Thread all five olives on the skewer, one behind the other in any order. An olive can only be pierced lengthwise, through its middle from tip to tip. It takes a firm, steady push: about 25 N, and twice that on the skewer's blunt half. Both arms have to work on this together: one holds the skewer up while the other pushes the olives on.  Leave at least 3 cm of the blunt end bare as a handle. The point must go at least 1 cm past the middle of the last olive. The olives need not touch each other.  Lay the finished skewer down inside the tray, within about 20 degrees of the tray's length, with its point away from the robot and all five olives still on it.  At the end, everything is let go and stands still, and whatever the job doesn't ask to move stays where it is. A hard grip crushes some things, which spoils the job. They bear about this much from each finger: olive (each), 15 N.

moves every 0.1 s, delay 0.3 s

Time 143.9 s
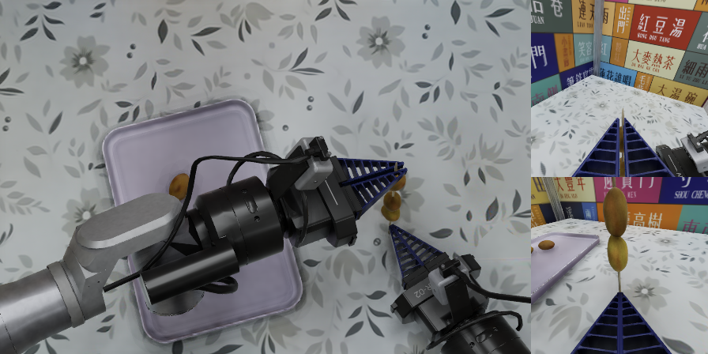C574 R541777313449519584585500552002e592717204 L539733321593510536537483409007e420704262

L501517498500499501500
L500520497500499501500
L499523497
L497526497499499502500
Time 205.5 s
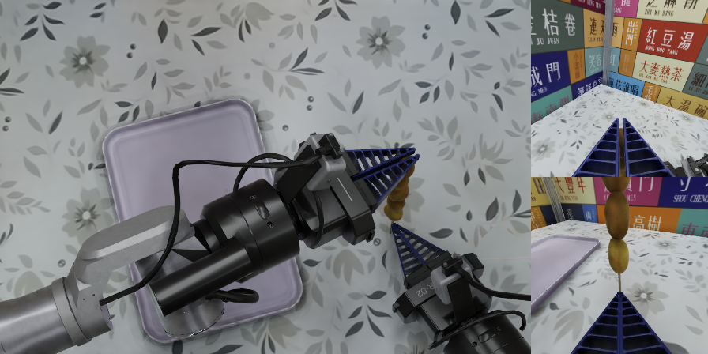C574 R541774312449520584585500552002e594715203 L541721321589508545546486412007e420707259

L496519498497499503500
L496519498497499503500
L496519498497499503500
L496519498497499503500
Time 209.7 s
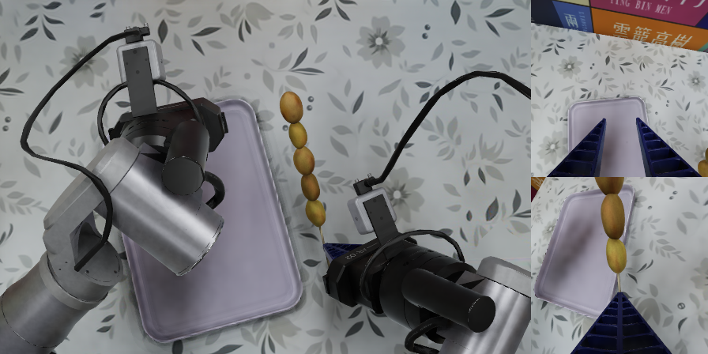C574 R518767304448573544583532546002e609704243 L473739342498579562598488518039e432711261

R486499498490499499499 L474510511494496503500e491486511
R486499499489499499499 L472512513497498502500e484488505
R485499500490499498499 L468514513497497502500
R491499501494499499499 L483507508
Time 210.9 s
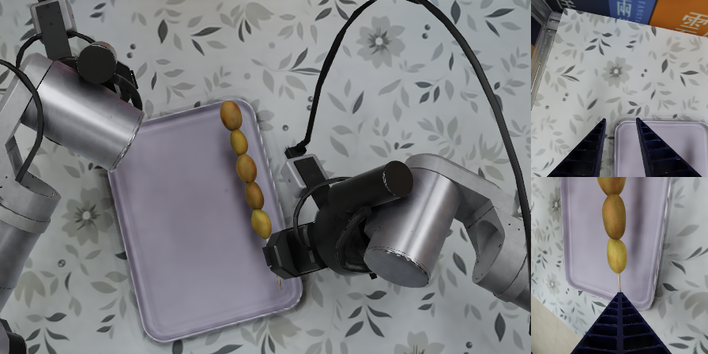C574 R502768299450586505583546532002e590705266 L444754354485587547596501529039e425703267

R493501499495500499499 L489510505
R496500500 L493505503
R495503500497499500499 L498501502
R494505499495499500499 L500499502
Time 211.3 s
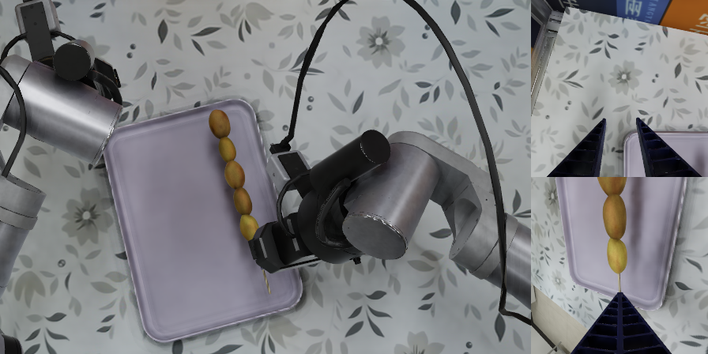C574 R499769298451587495583548527002e584704269 L437760357485587546596501529039e424703266

R495505499495499499499 L501498501
R496504500496499500499 L501498501
R495504500497500500499 L501498502
R495504500497500499499
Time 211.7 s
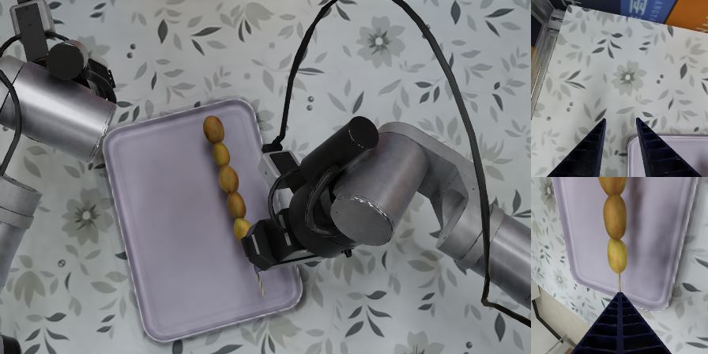C574 R497771298452587490583549525002e581704271 L436762357485587546596501529039e424703266

R495503499497499500499
R497502500497500500499
R498501501
R498499502
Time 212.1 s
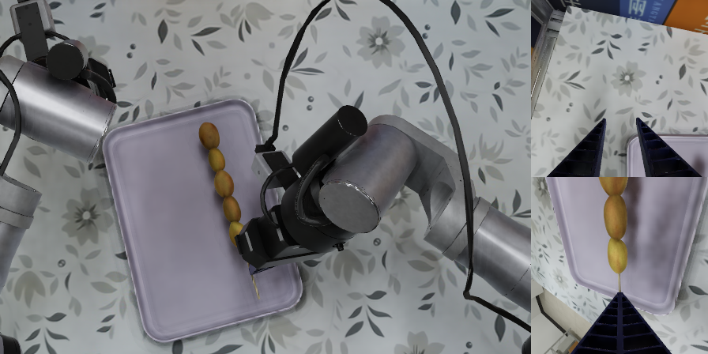C574 R495773297452587485583550523002e577704272 L436761357485587546596501529039e424703266

R499498501
R499498501
R498498501
R499499501
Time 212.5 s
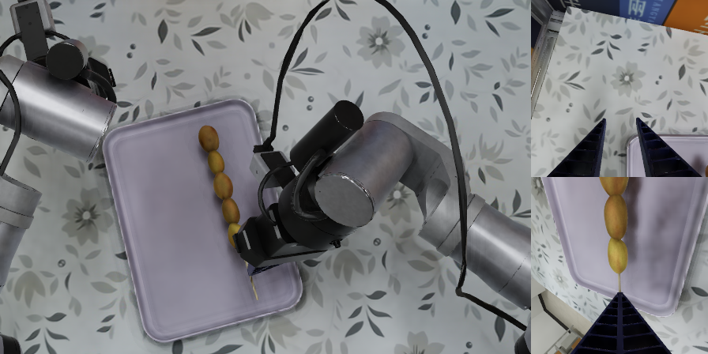C574 R495774297453586483584550522002e576704273 L436761357485587547596501529039e424703266

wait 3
R500507500
R500512500
R500514499
R501513499
R501511499
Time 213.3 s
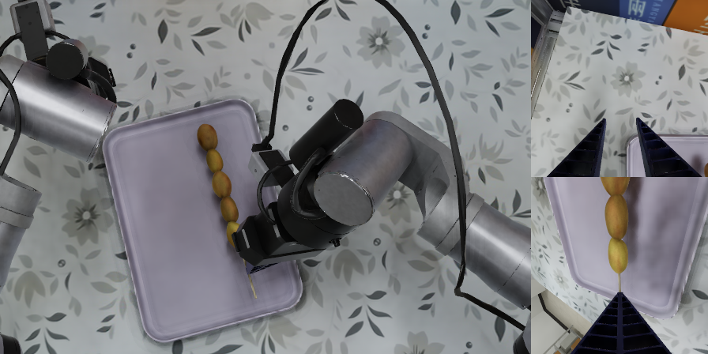C574 R494774298452586483583551522002e575705273 L436761357485587547596501529039e424703266

R501509499
R501508499
R501508499
R501508499
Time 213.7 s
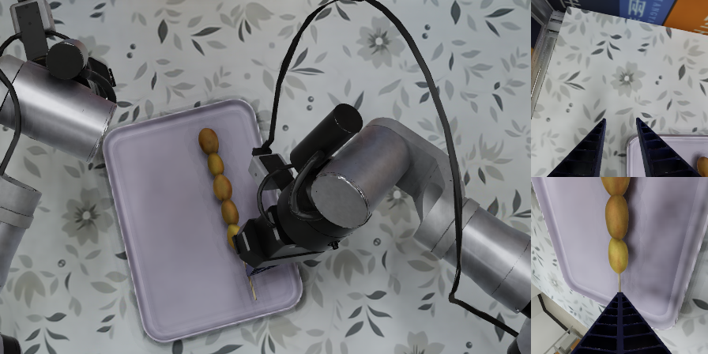C574 R494778298452586483583551522002e574706272 L436761357485587547596501529039e424703266

R501507499
R502506499
R502504499
R502503499
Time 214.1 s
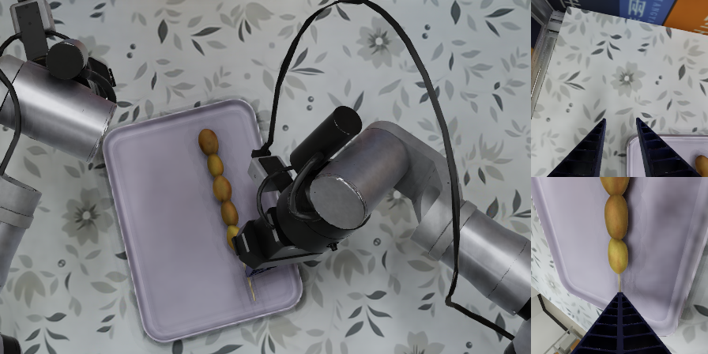C574 R494781298452586483583551522002e573706272 L436761357485587547596501529039e424703266

R502503499
R502503499
R502503499
R501503499
R501502499
hold
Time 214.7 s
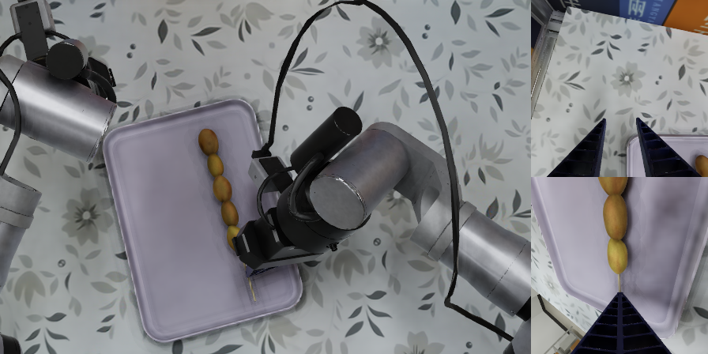C574 R494781298452586483583551522002e573706272 L436761357485587547596501529039e424703266

R500500499500500500521
R500500500500500500521
R500499500500500500514
R499499501
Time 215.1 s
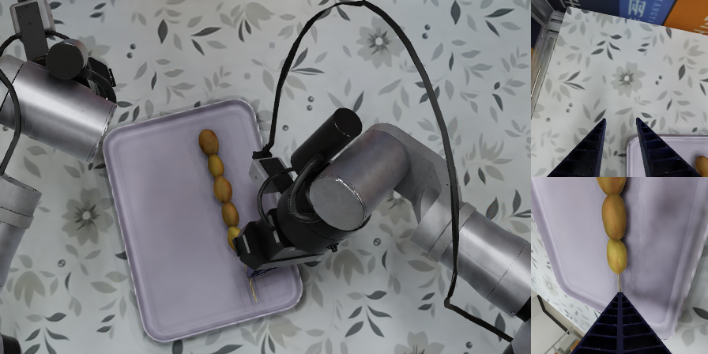C574 R494782297452586483584550522004e573707271 L436761357485587547596501529039e424703266

hold
hold
hold
R500498501
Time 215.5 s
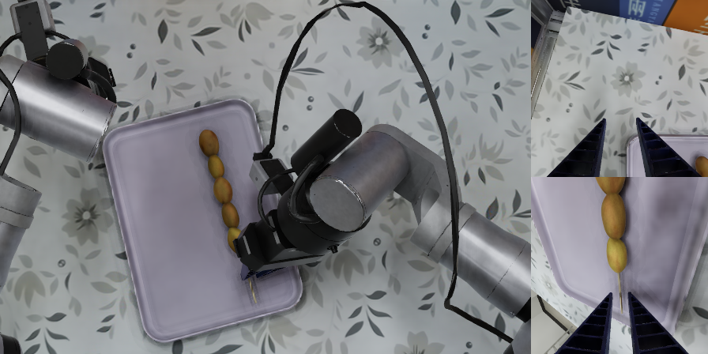C574 R495782297453586483584550522021e573706271 L436761357485587547596501529039e424703266

R501497501
R510486504
R519475507
R529470512
R535469513
R535474513
R530479511
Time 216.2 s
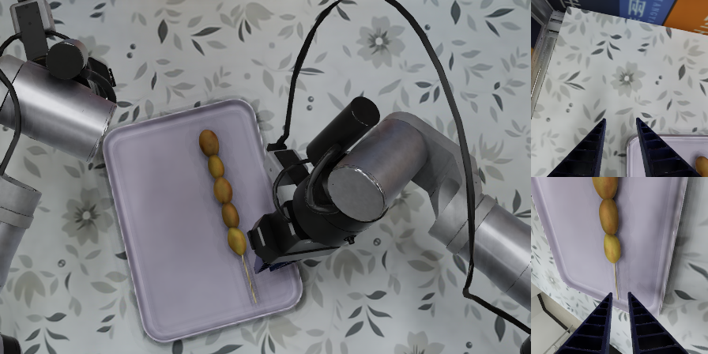C574 R501776299453586483584550521021e578704272 L436761357485587547596501529039e424703266

R526483509
R518489506
R515491505
R515491504
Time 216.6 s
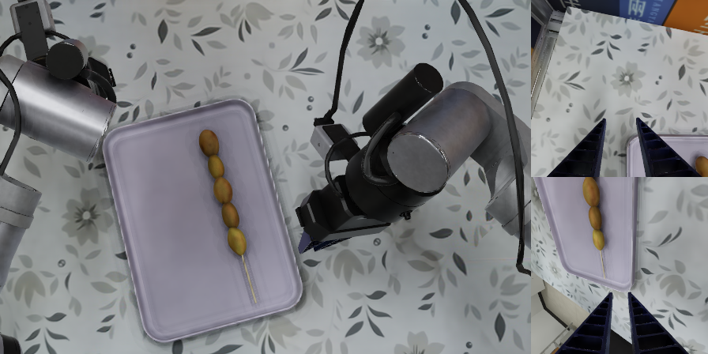C574 R514766304453586483584550522021e588699272 L436761357485587547596501529039e424703266

R515493505
R512494503
R510495502
R508496502
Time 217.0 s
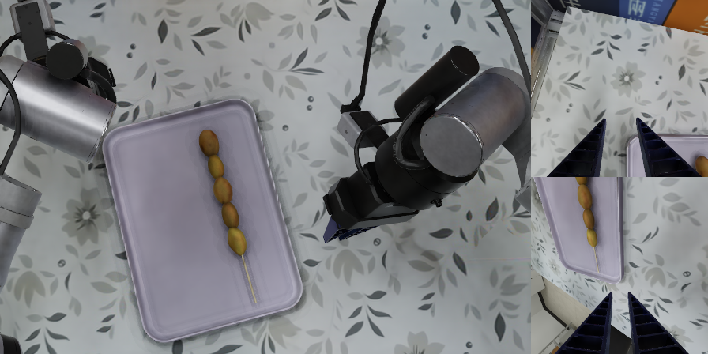C574 R521762306453586483584550522021e592697272 L436761357485587547596501529039e424703266

R506497501
R506497501
R506498501
R506498502
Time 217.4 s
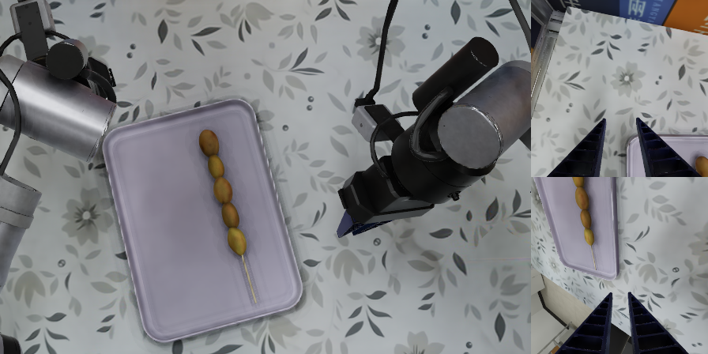C574 R525760307453586483584550522021e594695272 L436761357485587547596501529039e424703266

R505498501
R503499501
hold
hold
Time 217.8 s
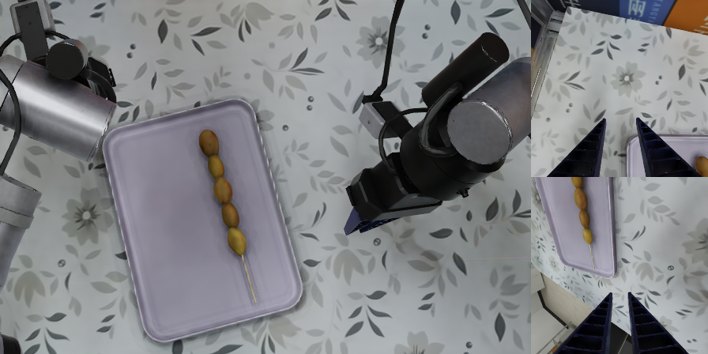C574 R527759308453586483584550522021e595694272 L436761357485587547596501529039e424703266

hold
hold
hold
hold
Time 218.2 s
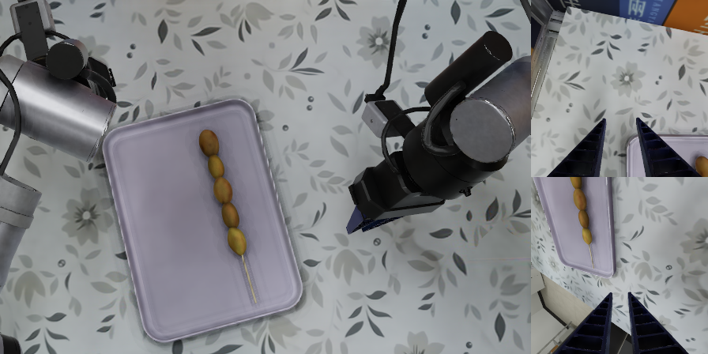C574 R527759308453586483584550522021e596694272 L436761357485587547596501529039e424703266

hold
hold
hold
hold
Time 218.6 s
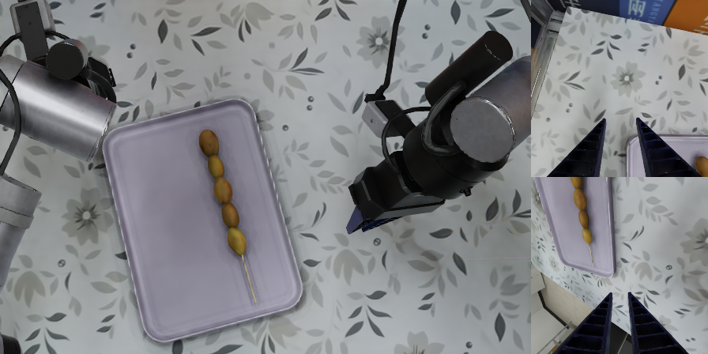C574 R527759308452586483584550522021e596694272 L436761357485587547596501529039e424703266

hold
hold
hold
hold
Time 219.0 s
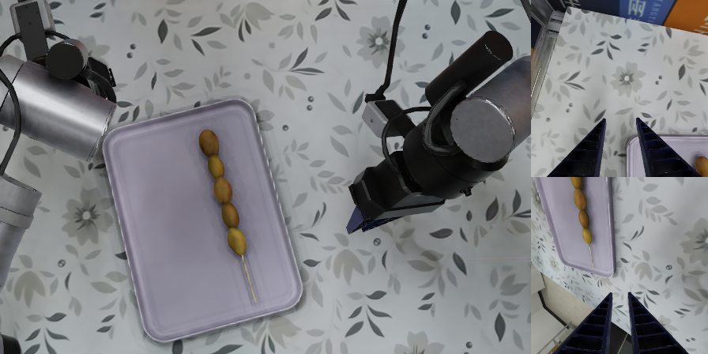C574 R527759308452586483584550522021e596694272 L436761357485587547596501529039e424703266

done
